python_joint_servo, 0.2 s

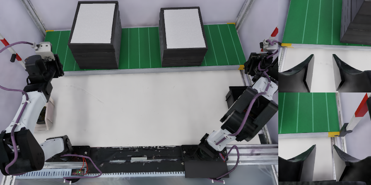R joints -44 89 56 3 -36 -22, 372 -536 169, 91 -5 -41, -4 -100 4, 34. L joints 9 66 42 -1 2 4, 365 358 193, 90 9 -42, 9 -100 -4, 35. Camera -177 -51 953, 46 3 -89, 0 -100 -4
right.servo_j([-0.771, 1.556, 0.974, 0.053, -0.631, -0.380])
right.gripper.move(0.034)
left.servo_j([0.155, 1.150, 0.737, -0.013, 0.040, 0.075])
left.gripper.move(0.035)

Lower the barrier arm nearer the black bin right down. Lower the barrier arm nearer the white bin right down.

right.servo_j([-0.804, 1.509, 1.005, 0.074, -0.526, -0.322])
right.gripper.move(0.040)
left.servo_j([0.406, 1.137, 0.742, 0.011, 0.189, 0.184])
left.gripper.move(0.040)
